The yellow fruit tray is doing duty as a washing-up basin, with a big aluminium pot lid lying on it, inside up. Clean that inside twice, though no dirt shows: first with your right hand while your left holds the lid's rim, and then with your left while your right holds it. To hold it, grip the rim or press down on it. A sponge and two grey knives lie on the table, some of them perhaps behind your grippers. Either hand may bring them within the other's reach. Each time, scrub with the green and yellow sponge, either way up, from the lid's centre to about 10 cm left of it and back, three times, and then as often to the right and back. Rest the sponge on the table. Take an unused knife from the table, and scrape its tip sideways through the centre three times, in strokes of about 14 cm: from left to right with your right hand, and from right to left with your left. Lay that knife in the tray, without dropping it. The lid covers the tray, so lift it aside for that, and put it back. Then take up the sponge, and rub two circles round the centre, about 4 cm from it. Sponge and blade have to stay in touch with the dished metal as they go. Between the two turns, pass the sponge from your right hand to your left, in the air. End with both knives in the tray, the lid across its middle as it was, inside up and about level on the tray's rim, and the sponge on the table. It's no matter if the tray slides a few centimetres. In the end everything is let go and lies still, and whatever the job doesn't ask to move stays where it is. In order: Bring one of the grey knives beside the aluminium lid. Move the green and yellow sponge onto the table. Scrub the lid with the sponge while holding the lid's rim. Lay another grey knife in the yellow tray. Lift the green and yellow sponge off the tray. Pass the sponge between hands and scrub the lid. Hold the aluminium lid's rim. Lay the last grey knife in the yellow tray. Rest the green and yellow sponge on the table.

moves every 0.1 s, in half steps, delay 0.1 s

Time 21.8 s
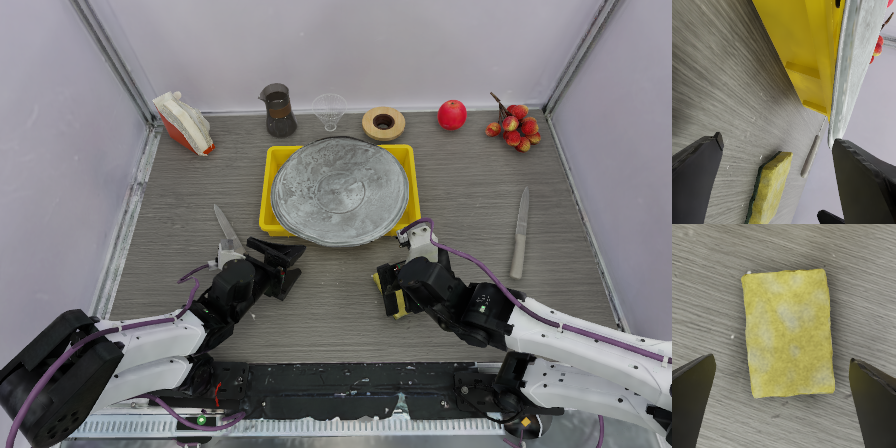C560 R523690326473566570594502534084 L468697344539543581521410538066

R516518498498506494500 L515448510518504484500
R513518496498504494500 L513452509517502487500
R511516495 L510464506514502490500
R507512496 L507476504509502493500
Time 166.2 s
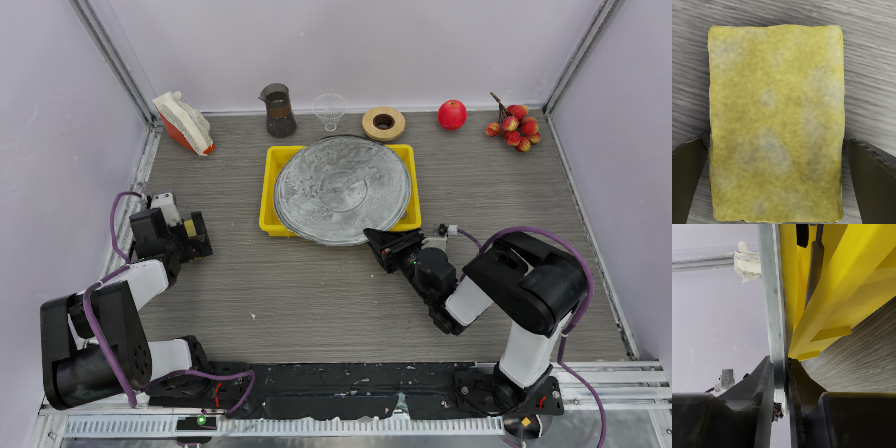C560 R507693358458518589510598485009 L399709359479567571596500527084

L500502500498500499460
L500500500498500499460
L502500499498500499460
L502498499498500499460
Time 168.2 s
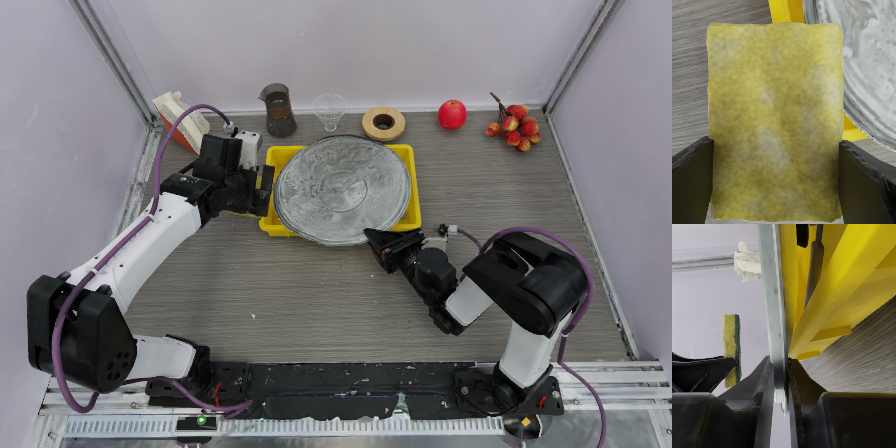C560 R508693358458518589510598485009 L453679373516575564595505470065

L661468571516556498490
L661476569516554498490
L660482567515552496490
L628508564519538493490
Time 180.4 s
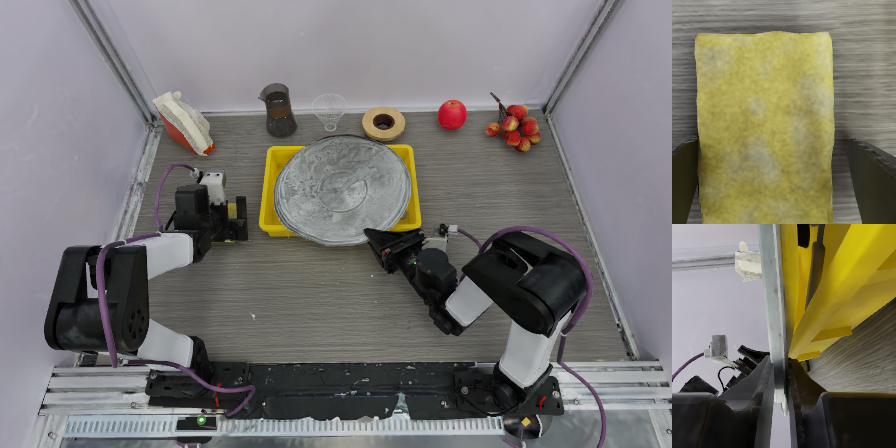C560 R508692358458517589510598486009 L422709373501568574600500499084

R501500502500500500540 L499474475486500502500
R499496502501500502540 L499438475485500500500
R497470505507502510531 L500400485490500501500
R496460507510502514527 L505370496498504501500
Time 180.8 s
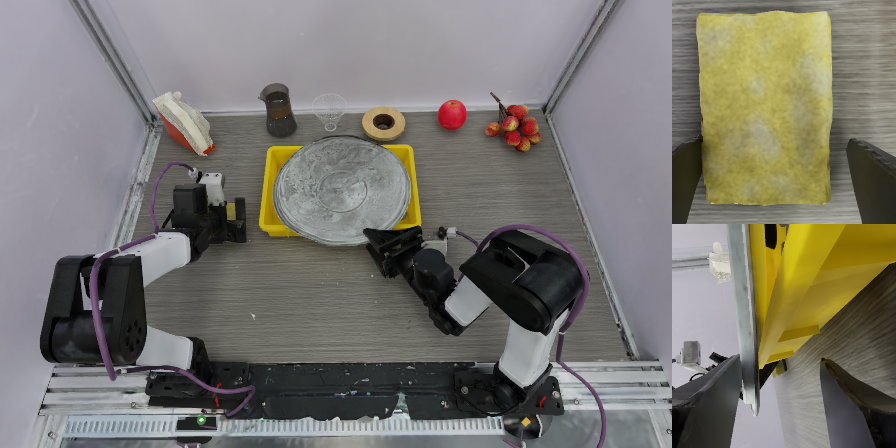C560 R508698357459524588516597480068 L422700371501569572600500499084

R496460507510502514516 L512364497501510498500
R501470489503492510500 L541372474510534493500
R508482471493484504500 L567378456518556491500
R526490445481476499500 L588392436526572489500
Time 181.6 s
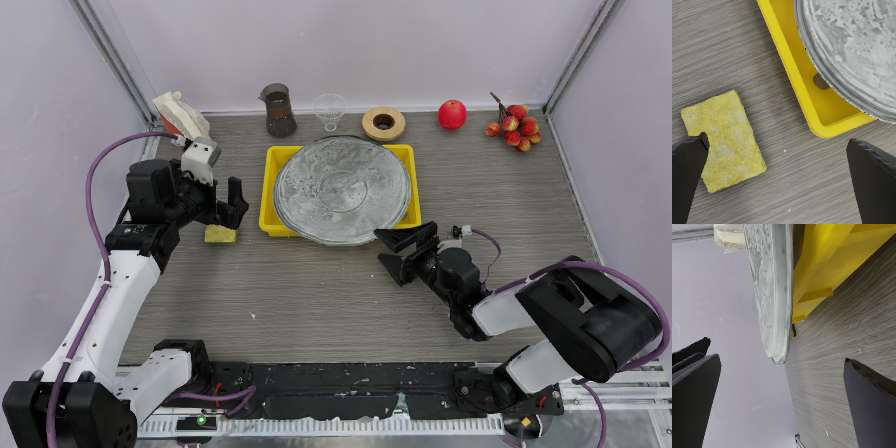C560 R515690349448527581517596478084 L438663363542544580589498455084

R534520445479464470500 L547468452513544494500
R531512454485464467500 L527490470503526497500
R524498468490462465500 L515506481498514499500
R519478480498460463500 L507512488494508500500
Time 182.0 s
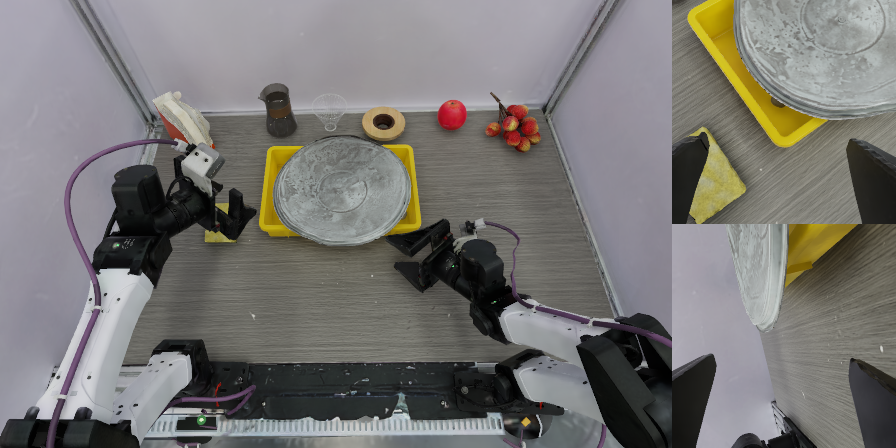C560 R521687344441538571533592478084 L444657358556536575580500440084

R521466486504458462500 L503512489494504500500
R527462486510458456500 L503512489494504500500
R534460488516458452500 L502512491494502500500
R537452498529458446500 L500512492494502500500
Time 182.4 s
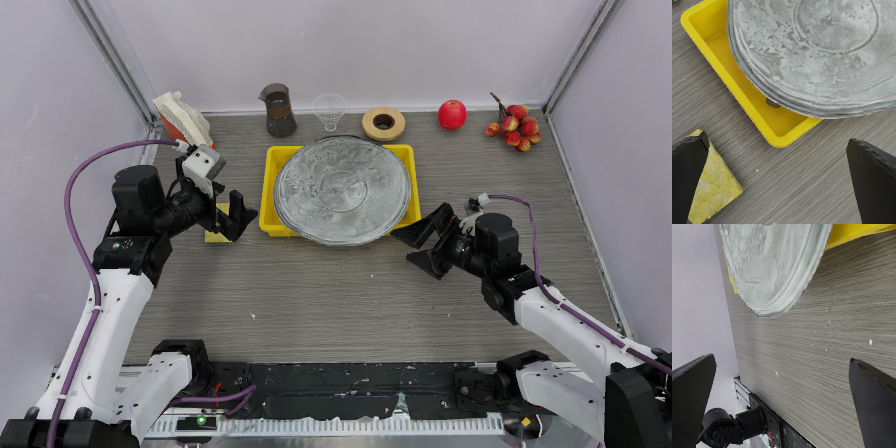C560 R525680345438544565550586490084 L444658357557537574579499439084

R540444510542456441500 L498510494
R542446515549460438500 L499506496
R543452519556464439500
R542460517558468440500
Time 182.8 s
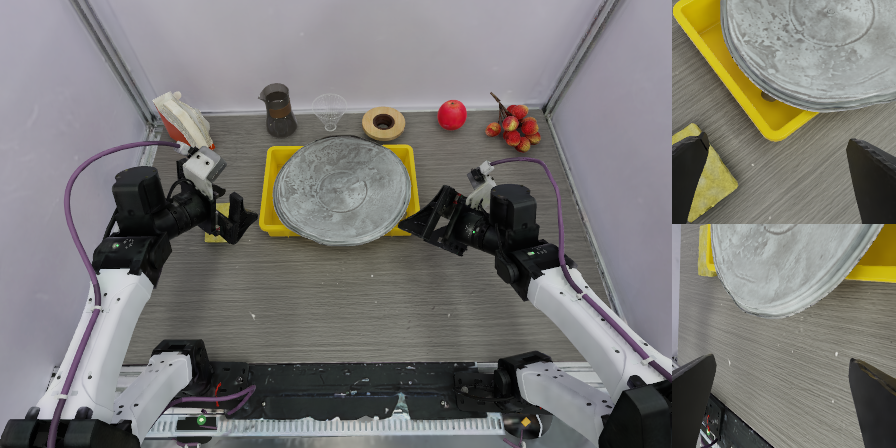C560 R530671349439545565570569518084 L444659356557538573579498439084

R543462519560470440500
R542454525562470441500
R544446531566472440500
R545446533565476442500
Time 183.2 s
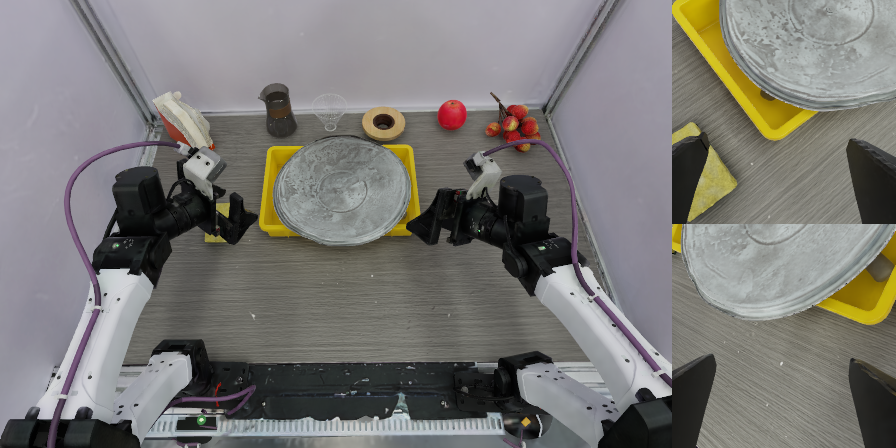C560 R534667351440543567580540546084 L444659356557538573579498439084

R546446531563478445500
R539452527550484457500
R533456522539490468500
R521464517526494480500
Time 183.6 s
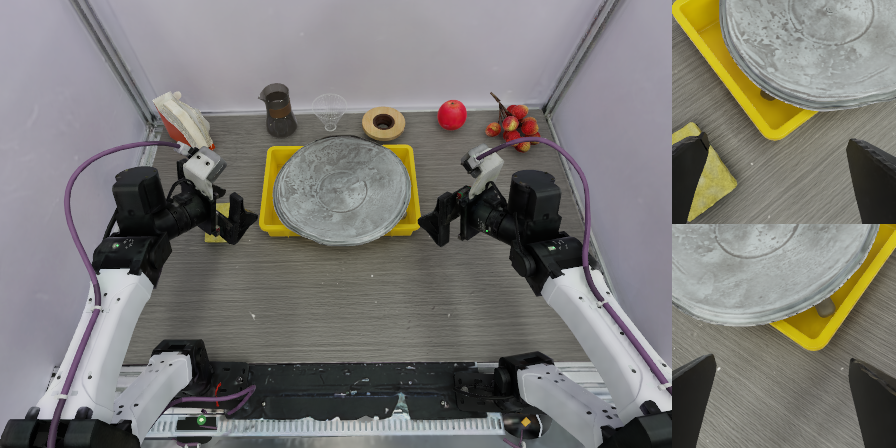C560 R539663354442539571579510560084 L444659356557538573579498439084

R514470513518498489500
R509470510513500494500
R508470508510502497500
R508472508508502498500
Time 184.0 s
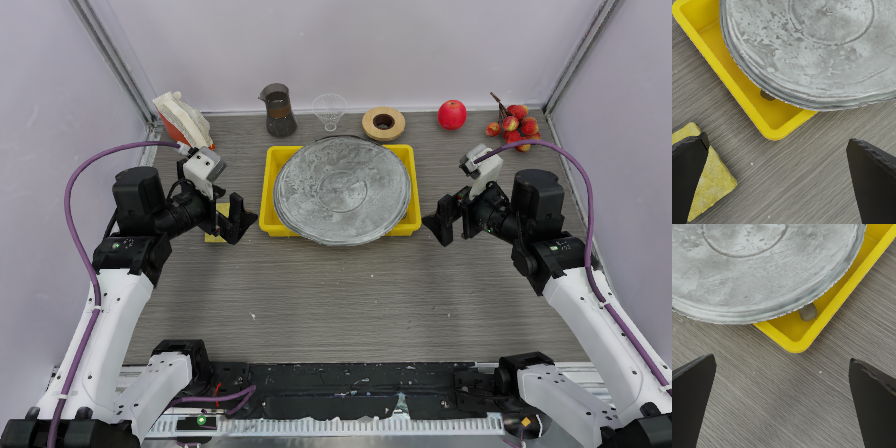C560 R540663355442539571578504562084 L444659356557538573579498439084

R508470508508502498500
R506476507506502498500
R505488503
hold
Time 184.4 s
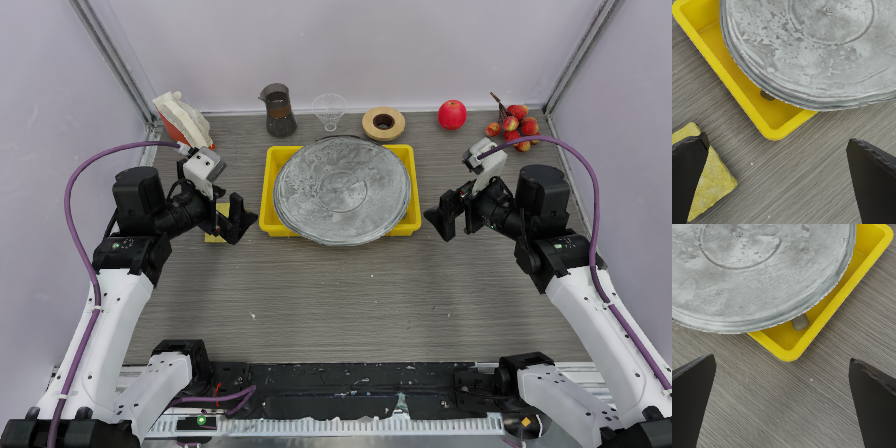C560 R540658356442536573579501562084 L444659356557538573579498439084

R501506498
R502506499
hold
hold
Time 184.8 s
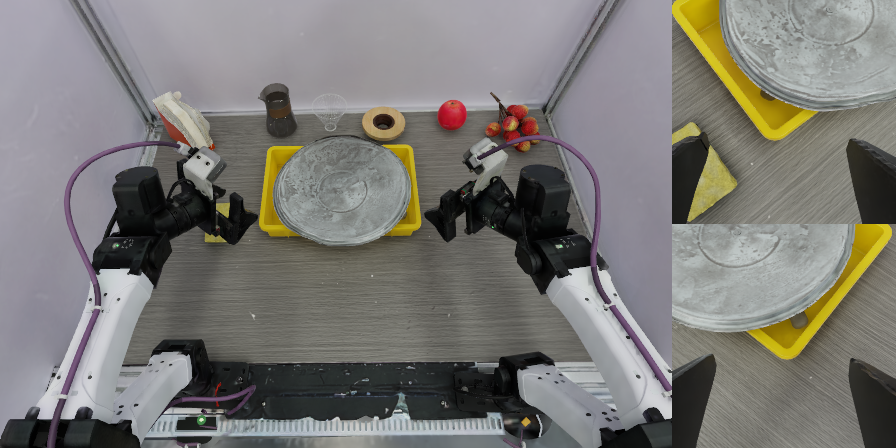C560 R541659355443537573579501561084 L444659356557538573579498439084

hold
hold
hold
hold
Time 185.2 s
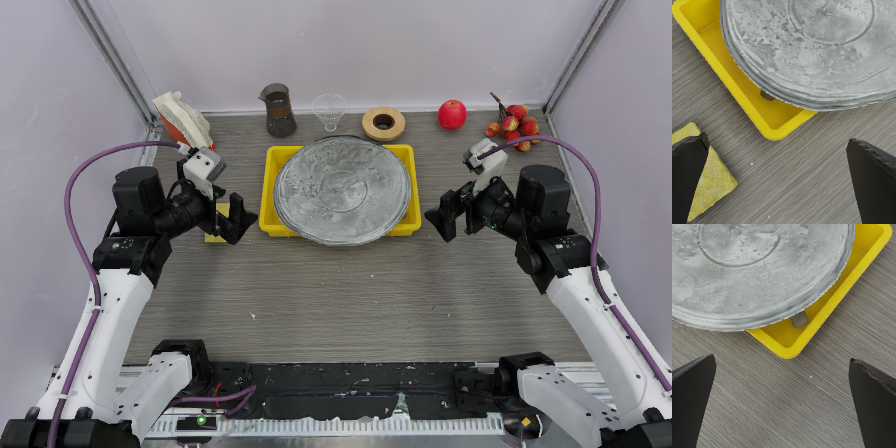C560 R541659355443537573579501561084 L444659356557538573579498439084

hold
hold
hold
hold
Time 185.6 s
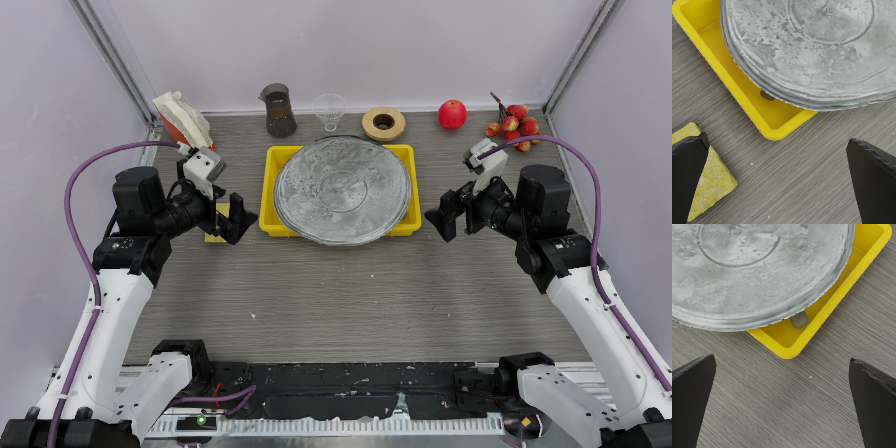C560 R541659355443537573579501561084 L444659356557538573579498439084

hold
hold
hold
hold
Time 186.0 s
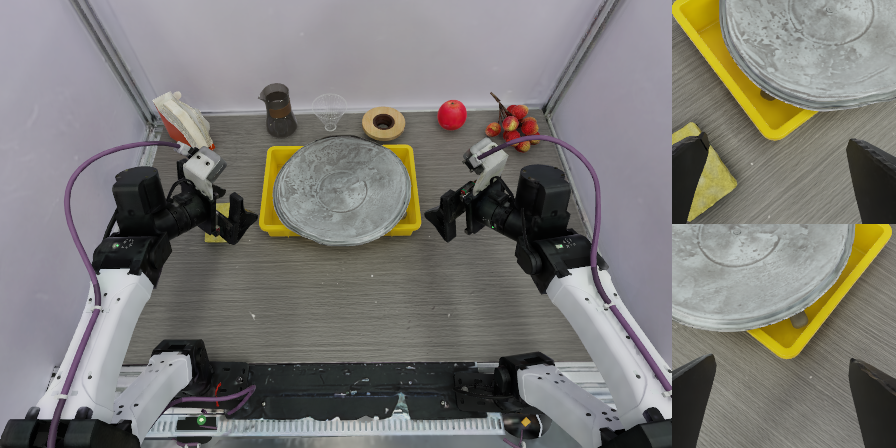C560 R541659356443537573579501561084 L444659356557538573579498439084

done
